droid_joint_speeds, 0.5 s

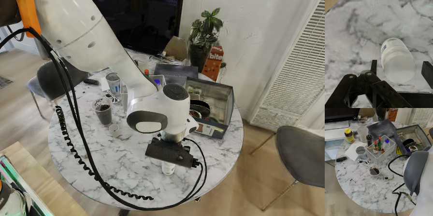R joints -12 28 -18 -128 22 154 -68, 453 -291 94, 0 -1 -100, -33 94 -1, 70. Camera 131 -473 735, 59 41 -70, 59 -81 3

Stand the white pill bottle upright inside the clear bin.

[0.00, 0.00, 0.00, 0.00, 0.00, 0.00, 0.00, 0.66]
